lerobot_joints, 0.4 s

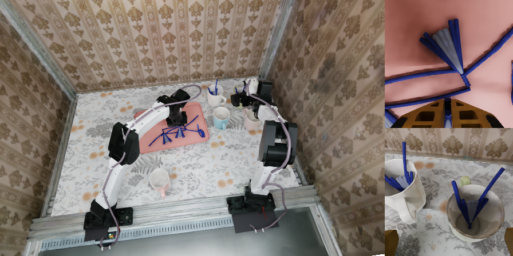R joints -15 99 66 -2 -23 -12, 487 -352 154, 81 20 -55, 21 -98 -4, 92. L joints -43 137 122 -60 -4 -37, 412 -24 61, 25 -11 -96, -5 -99 10, 3. Camera -192 -49 961, 54 -4 -84, -10 -100 -2
{"right_j1.pos": -15.3, "right_j2.pos": 99.3, "right_j3.pos": 65.5, "right_j4.pos": -1.8, "right_j5.pos": -22.5, "right_j6.pos": -12.5, "right_grip.pos": 99, "left_j1.pos": -43.0, "left_j2.pos": 136.7, "left_j3.pos": 122.1, "left_j4.pos": -59.7, "left_j5.pos": -4.5, "left_j6.pos": -36.9, "left_grip.pos": 3}

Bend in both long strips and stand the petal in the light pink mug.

{"right_j1.pos": -12.9, "right_j2.pos": 89.0, "right_j3.pos": 52.8, "right_j4.pos": 10.5, "right_j5.pos": -34.0, "right_j6.pos": -15.6, "right_grip.pos": 100, "left_j1.pos": -40.1, "left_j2.pos": 126.4, "left_j3.pos": 113.0, "left_j4.pos": -59.3, "left_j5.pos": 5.7, "left_j6.pos": -44.8, "left_grip.pos": 0}
